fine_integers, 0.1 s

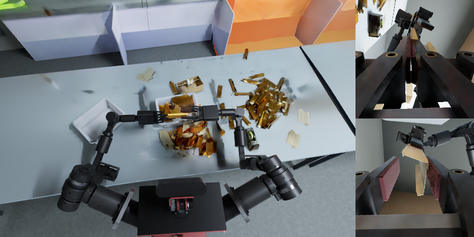R 476 -48 269, -1 100 1, -100 -1 -10, 37. L 472 15 250, 0 -100 0, 27 0 96, 1. Camera -120 15 1313, 48 -2 -88, -5 -100 0
47615,-4792,26936,-12497,11227,11466,3693,47233,1489,25048,15649,2094,-2134,50

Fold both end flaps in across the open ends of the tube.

47573,-5293,27125,-12575,11224,11515,3797,47355,1516,24698,15709,2120,-2116,0
